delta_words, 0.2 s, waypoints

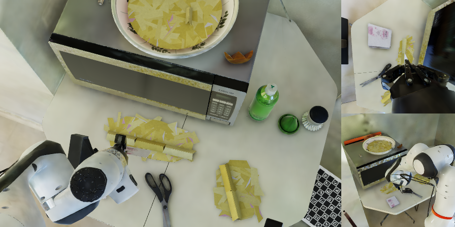R -152 1064 265, 5 91 41, 18 -41 89, 2. Camera 1218, -2 94 34, 100 2 0

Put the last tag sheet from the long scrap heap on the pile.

R left 32 up 3 near 10 tipnear 1 cw 1 close 1
